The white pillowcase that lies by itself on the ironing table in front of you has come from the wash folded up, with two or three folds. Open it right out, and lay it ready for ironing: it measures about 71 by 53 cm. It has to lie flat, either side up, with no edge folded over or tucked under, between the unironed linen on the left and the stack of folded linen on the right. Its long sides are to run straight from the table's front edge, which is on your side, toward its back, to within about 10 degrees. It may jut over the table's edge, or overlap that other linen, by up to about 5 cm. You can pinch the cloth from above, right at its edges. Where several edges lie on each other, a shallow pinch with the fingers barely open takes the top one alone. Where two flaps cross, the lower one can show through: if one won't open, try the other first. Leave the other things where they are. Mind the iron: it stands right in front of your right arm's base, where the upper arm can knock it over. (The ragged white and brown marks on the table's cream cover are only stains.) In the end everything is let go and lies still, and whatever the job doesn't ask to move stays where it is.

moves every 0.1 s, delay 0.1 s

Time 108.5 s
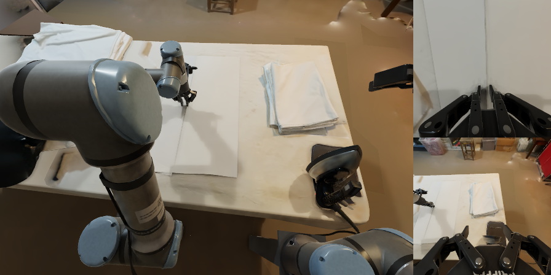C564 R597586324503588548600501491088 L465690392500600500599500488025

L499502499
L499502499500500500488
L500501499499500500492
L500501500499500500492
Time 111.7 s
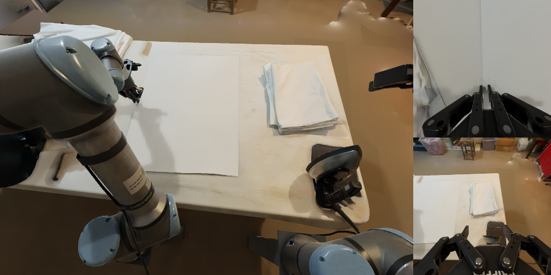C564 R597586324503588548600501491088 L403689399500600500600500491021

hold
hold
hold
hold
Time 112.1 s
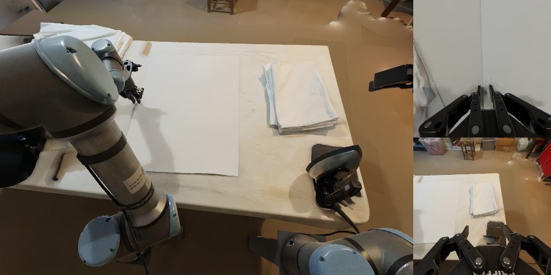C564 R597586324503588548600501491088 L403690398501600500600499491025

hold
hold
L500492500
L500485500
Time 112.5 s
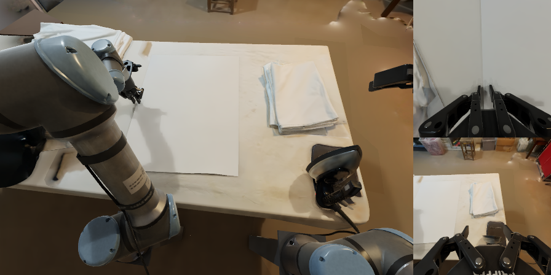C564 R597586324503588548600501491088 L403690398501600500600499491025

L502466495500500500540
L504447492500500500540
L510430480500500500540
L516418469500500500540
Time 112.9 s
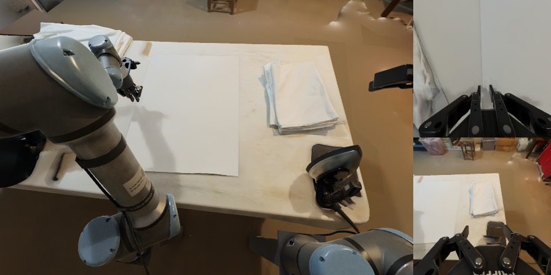C564 R597586324503588548600501491088 L403684397501600500600499491031

L523415456500500500540
L529416444500500500537
L534421435500500500524
L537425429500500500524
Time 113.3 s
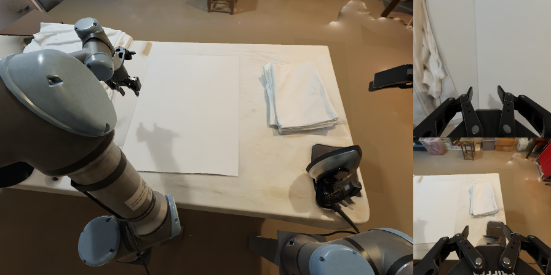C564 R597586324503588548600501491088 L408664388501600500600499492069

L539430424500500500514
L541435420
L542439417
L543443415
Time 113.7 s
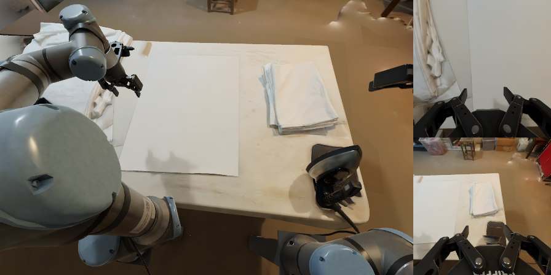C564 R597586324503588548600501491088 L417647370501600500600499492088

L542449418
L540454422
L532464437
L525473451
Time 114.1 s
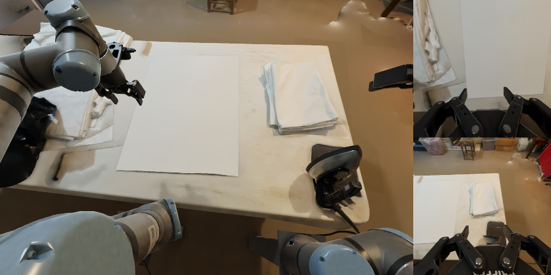C564 R597586324503588548600501491088 L427634351501600500600499492088

L516482468
L510490480
L506494489
L503497495
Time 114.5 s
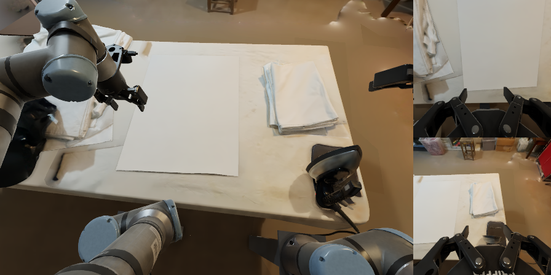C564 R597586324503588548600501491088 L432629342501600500600499492088

L502498497
hold
hold
hold
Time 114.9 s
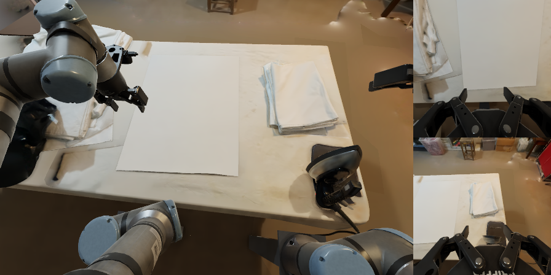C564 R597586324503588548600501491088 L433628341501600500600499492088

hold
hold
hold
hold
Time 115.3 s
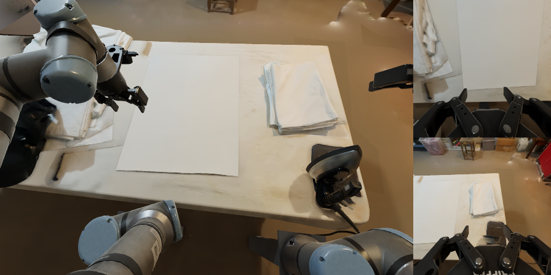C564 R597586324503588548600501491088 L433628340501600500600499492088

hold
hold
hold
hold
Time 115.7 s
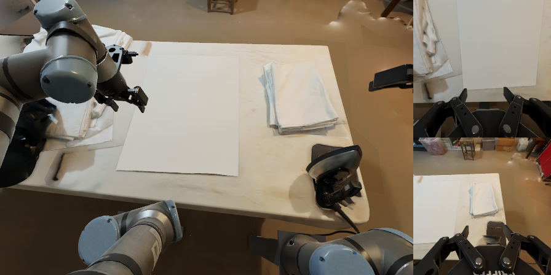C564 R597586324503588548600501491088 L433628340501600500600499492088

hold
hold
hold
hold
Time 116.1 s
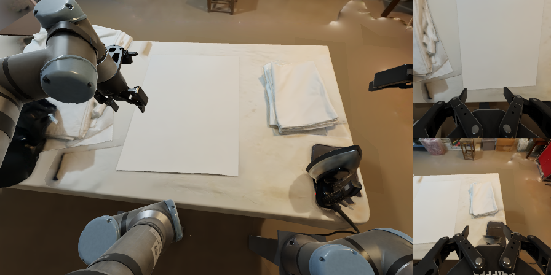C564 R597586324503588548600501491088 L433628341501600500600499492088

done
